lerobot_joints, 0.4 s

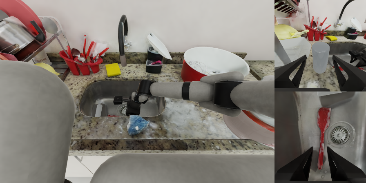R joints -50 5 -77 -71 21 44 -34, 462 106 -109, -3 33 -94, 100 -4 -4, 41. L joints -38 93 -96 -103 68 -68 4, 379 392 83, 99 -12 -8, -12 -99 4, 75. Torso joints 639. Base. Camera 63 60 476, 71 0 -71, 1 -100 0
{"right_j1.pos": -49.7, "right_j2.pos": 4.9, "right_j3.pos": -76.8, "right_j4.pos": -71.5, "right_j5.pos": 21.3, "right_j6.pos": 43.7, "right_j7.pos": -33.9, "right_grip.pos": 45, "left_j1.pos": -38.2, "left_j2.pos": 92.7, "left_j3.pos": -95.6, "left_j4.pos": -103.1, "left_j5.pos": 68.1, "left_j6.pos": -68.2, "left_j7.pos": 4.1, "left_grip.pos": 84, "t1.pos": 639.2, "forward.pos": 0.0, "left.pos": 0.0, "turn_left.pos": 0.0}

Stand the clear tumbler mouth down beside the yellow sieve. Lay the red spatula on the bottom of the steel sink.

{"right_j1.pos": -57.9, "right_j2.pos": 19.3, "right_j3.pos": -73.6, "right_j4.pos": -95.2, "right_j5.pos": 35.8, "right_j6.pos": 55.9, "right_j7.pos": -24.4, "right_grip.pos": 47, "left_j1.pos": -43.3, "left_j2.pos": 109.1, "left_j3.pos": -100.8, "left_j4.pos": -113.1, "left_j5.pos": 67.5, "left_j6.pos": -59.4, "left_j7.pos": -6.9, "left_grip.pos": 85, "t1.pos": 639.2, "forward.pos": 0.0, "left.pos": 0.0, "turn_left.pos": 0.0}
